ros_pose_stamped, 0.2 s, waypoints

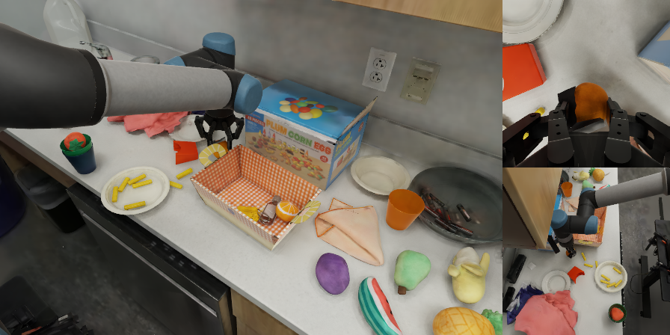R 666 105 70, -9 0 -100, 58 -81 -5, 40. Camera 105 -404 672, 60 43 -68, 58 -82 0
pose: {position: {x: 0.6663, y: 0.1046, z: 0.0701}, orientation: {x: -0.951, y: -0.306, z: 0.041, w: 0.015}}
gripper: {position: 0.0400}

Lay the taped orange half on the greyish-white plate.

pose: {position: {x: 0.6683, y: 0.1088, z: 0.0805}, orientation: {x: -0.952, y: -0.304, z: 0.038, w: 0.013}}
gripper: {position: 0.0001}
